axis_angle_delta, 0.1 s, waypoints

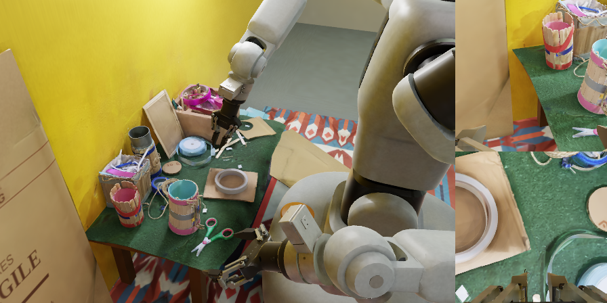R 471 -114 71, 25 14 -96, 96 -13 23, 19. L 303 323 171, 80 -22 -56, -27 -96 1, 102. Camera 136 758 789, 26 -74 -62, -95 -33 0

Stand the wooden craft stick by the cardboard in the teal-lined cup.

right position: 0.7 -3.1 -0.8; rotation: -0.98 -0.22 -0.05 8.3; gripper: 1.8
